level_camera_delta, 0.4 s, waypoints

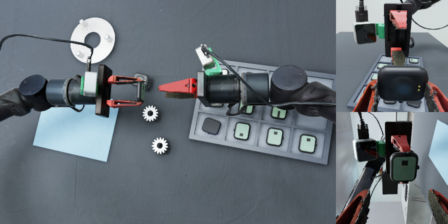R -135 653 142, -100 4 3, 4 100 1, 53. L -209 668 151, 100 3 -4, -4 0 -100, 43. Camera 852, -21 97 15, 98 21 0

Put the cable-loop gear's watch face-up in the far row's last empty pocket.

R478504504500501505501 L498500501499499497487
